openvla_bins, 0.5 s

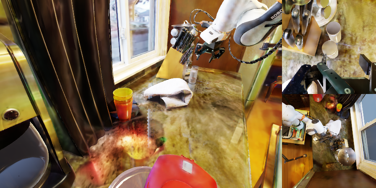R 363 -200 800, 1 47 88, 96 25 -14, 66. Camera 376, -1 -88 -48

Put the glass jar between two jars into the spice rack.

120 136 135 134 114 101 192
